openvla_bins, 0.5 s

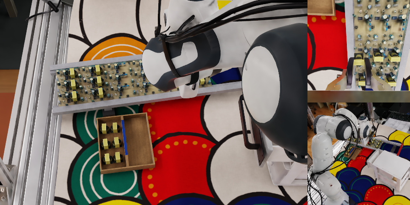R 59 -60 994, -4 45 89, -16 -88 44, 17. Camera 892, 2 -54 -84

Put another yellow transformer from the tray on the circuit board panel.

130 129 141 129 127 127 35
